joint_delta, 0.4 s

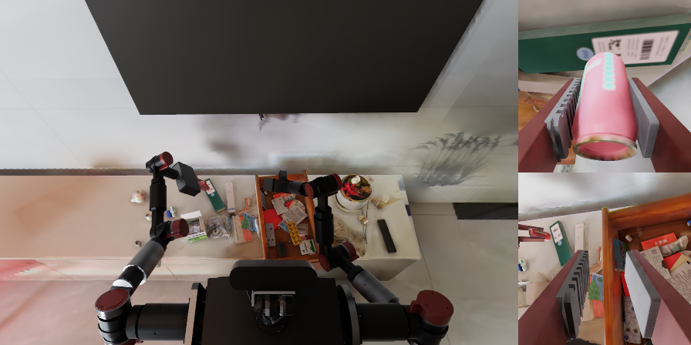R joints 152 -118 -95 -83 -4 108 22, 494 -25 283, 55 33 -77, 8 -94 -34, 23. L joints -145 -96 72 -46 -15 90 -107, 617 293 81, 20 -53 -82, 92 39 -2, 30. Camera -102 19 1236, 57 1 -82, 0 -100 -1

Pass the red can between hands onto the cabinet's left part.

R500500500500500500500498 L451602494614608467365489
